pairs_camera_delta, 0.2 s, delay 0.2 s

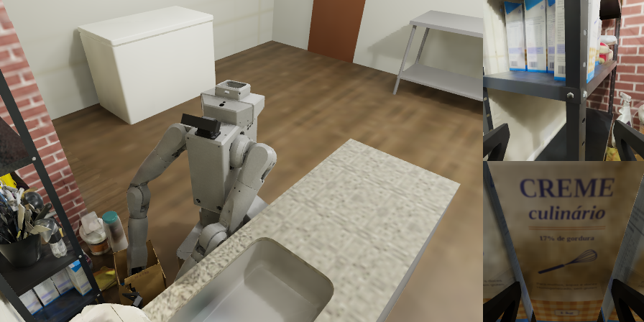R -595 756 1974, -6 68 73, -90 28 -33, 78. L -552 645 1480, -94 -33 9, 28 -57 77, 89. Base. Camera 1402, 0 -80 -61

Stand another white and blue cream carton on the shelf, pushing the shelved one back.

R: position x=-3 y=+13 z=+11 rotation rx=+0.0 ry=+0.0 rz=+0.1 grip=+1 | base forward=+0 left=+0 turn_left=+0.0
